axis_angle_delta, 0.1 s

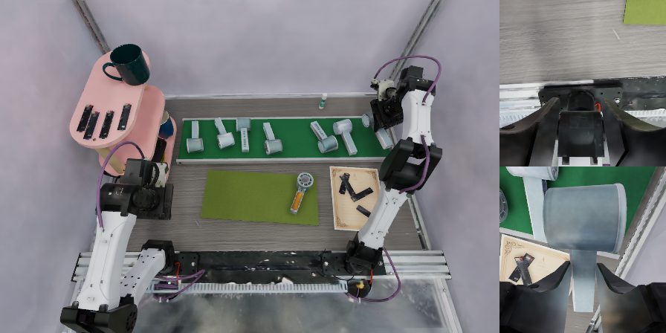R 448 -441 166, 37 6 -93, 28 -96 5, 27. L 116 298 185, 34 -2 -94, -5 -100 0, 46. Camera -166 16 966, 49 2 -87, 0 -100 -2

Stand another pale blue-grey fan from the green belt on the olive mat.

right position: -3.2 1.3 5.0; rotation: 0.00 -0.45 0.89 6.5; gripper: 1.2
left position: 0.0 0.0 0.0; rotation: 0.63 -0.43 -0.65 0.1; gripper: 4.6
